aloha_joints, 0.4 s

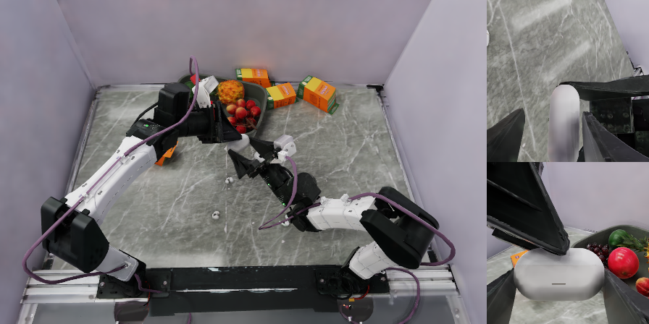R joints 48 86 30 77 9 4, 292 1 267, 72 60 36, 67 -73 -12, 68. L joints -28 85 77 -23 31 -29, 321 28 279, 42 -80 -42, -48 -59 65, 45. Camera -191 15 961, 53 -2 -85, -2 -100 1
[-0.484, 1.483, 1.352, -0.394, 0.543, -0.512, 0.52, 0.842, 1.503, 0.522, 1.338, 0.157, 0.075, 0.78]

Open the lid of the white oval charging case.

[-0.509, 1.433, 1.293, -0.340, 0.509, -0.531, 0.51, 0.842, 1.503, 0.521, 1.338, 0.157, 0.075, 0.31]
